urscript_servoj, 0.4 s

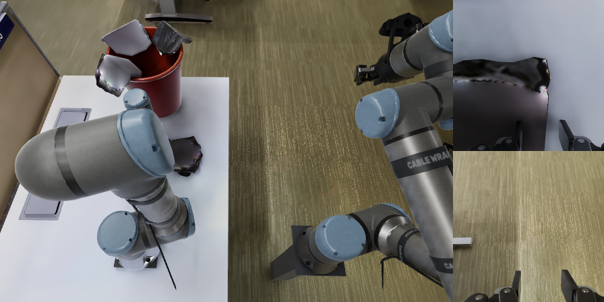R joints -73 -54 -112 -78 81 16, 377 -372 1197, 47 -1 -88, -2 -100 1, 44. L joints -71 -91 -141 -38 90 216, 372 291 795, 0 0 -100, 30 95 0, 41. Camera -161 9 1763, 48 0 -88, 2 -100 1
servoj([-1.2733, -0.9449, -1.9502, -1.3549, 1.4182, 0.2753]) # right
rq_move(127) # right
servoj([-1.2466, -1.5895, -2.4597, -0.6632, 1.5734, 3.7649]) # left
rq_move(136) # left

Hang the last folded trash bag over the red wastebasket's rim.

rq_move(125) # right
servoj([-1.2467, -1.5764, -2.4548, -0.6832, 1.5734, 3.7652]) # left
rq_move(190) # left
